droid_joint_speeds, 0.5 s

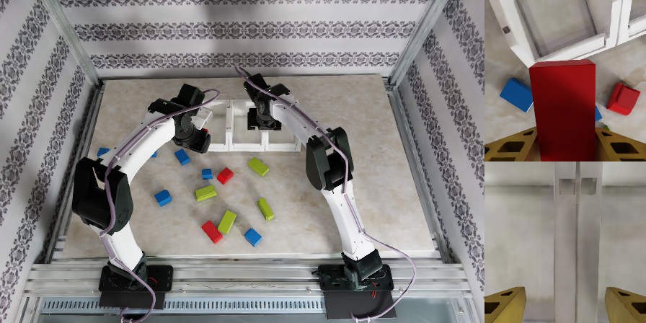R joints 28 141 126 -59 8 27, 488 -64 60, 32 1 -95, 0 -100 -1, 53. L joints -21 102 86 -56 1 -1, 364 145 140, 28 -11 -95, -38 -92 0, 32. Camera -163 -1 960, 49 1 -87, 0 -100 -1

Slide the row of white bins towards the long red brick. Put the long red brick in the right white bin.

[0.20, -0.93, -1.29, 0.47, -0.05, 0.00, 0.41, 0.00, 0.00, 0.00, 0.00, 0.00, 0.00, 1.00]
